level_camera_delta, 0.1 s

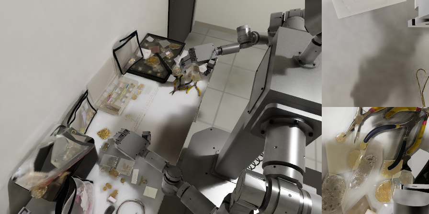R 200 829 862, -5 100 3, 92 6 -38, 89, tips -59 -44 148, -87 -146 147, -62 -165 144, -6 -90 63. L -129 930 453, 16 95 26, -97 12 19, 79, tips -59 69 138, -74 155 130, -55 187 129, -11 105 33. Camera 954, 0 81 59, 100 0 0

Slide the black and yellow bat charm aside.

R502503498500501500502t500499500i500500500m500500500r500500501 L500498500500501499502t500500500i500499500r500500499
